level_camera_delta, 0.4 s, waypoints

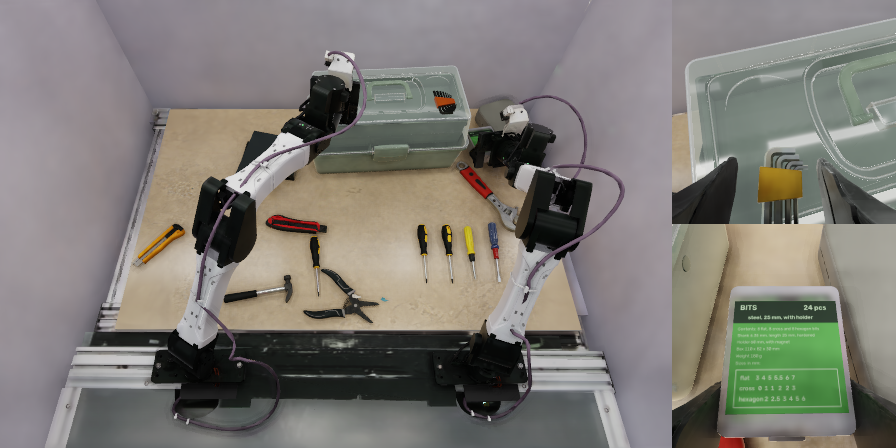R 432 912 737, -19 44 88, 98 4 20, 82. L 11 747 750, 19 30 93, 98 0 -20, 59. Camera 975, 1 88 48, 100 -1 0

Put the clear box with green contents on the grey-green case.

R502466507507499497460 L500501500500500500500
